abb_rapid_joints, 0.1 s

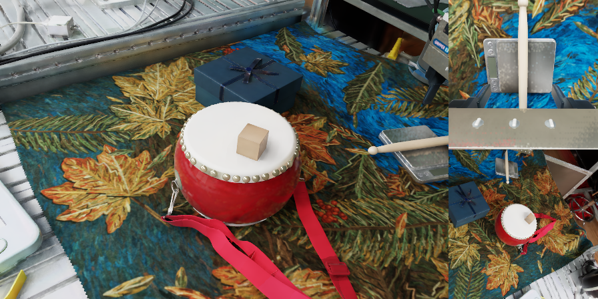R joints 3 -123 131 -98 -90 23, 244 124 93, 0 0 -100, -34 -94 0, 79. Camera 850 320 445, -45 -59 -67, -82 56 6
MoveAbsJ [2.8,-123.2,131.1,-97.9,-90.0,23.2], vmax, fine, tool0;
g_MoveTo 79.1;

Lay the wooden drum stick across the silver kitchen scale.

MoveAbsJ [2.9,-123.4,129.8,-96.4,-90.0,23.3], vmax, fine, tool0;
g_MoveTo 80.5;
